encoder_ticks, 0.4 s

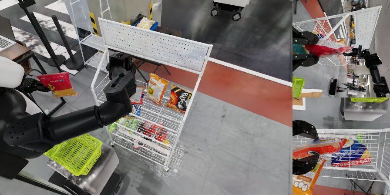R joints -107 -46 113 -97 -20 43 60, 552 -241 225, 18 1 -98, 98 10 18, 46. L joints 44 26 31 -136 30 11 -59, 303 191 272, 53 -83 -18, -84 -53 -3, 16. Camera -28 -662 1043, 54 29 -79, 47 -88 0
827,1529,3334,946,1817,2532,2729,46,2546,2346,2396,498,2390,2169,1380,16

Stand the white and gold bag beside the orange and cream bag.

881,1622,3320,1098,1820,2472,2716,41,2546,2346,2396,498,2390,2169,1380,0
